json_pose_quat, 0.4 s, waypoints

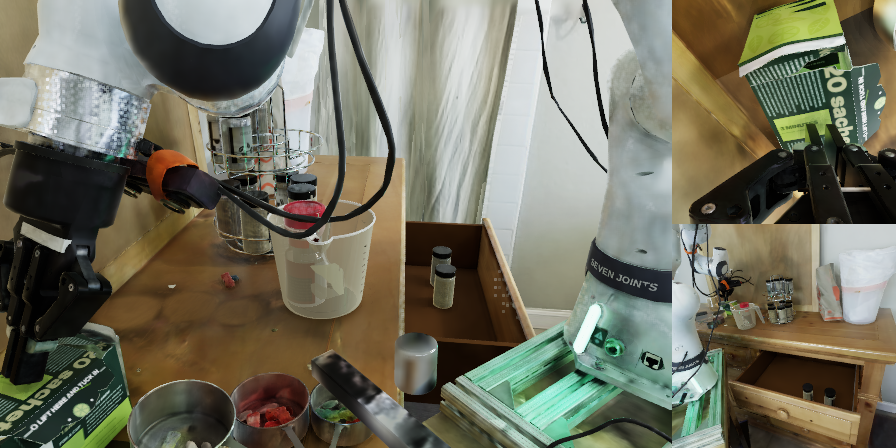R 153 651 102, -15 40 -91, -94 -34 0, 10. Camera -244 639 348, 76 -53 -38, -58 -82 0
{"arm": {"position": [0.153, 0.651, 0.102], "rotation": [0.123, -0.799, 0.561, 0.178], "gripper": 0.010}}

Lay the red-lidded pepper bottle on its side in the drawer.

{"arm": {"position": [0.186, 0.566, 0.146], "rotation": [0.129, -0.781, 0.565, 0.234], "gripper": 0.063}}
